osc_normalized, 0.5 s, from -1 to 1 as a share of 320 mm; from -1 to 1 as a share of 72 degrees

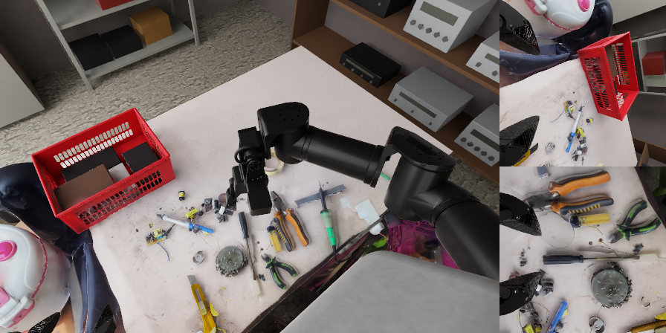R 497 -78 62, -4 8 -100, 22 97 7, 58. L 372 330 163, 77 -22 -59, -26 -96 2, 92. Camera 147 61 823, 52 -22 -83, -39 -92 0

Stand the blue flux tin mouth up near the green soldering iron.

[0.031, -0.083, 0.116, -0.030, -0.174, -0.058, -0.91, 0.000, 0.000, 0.000, 0.000, 0.000, 0.000, -1.00]
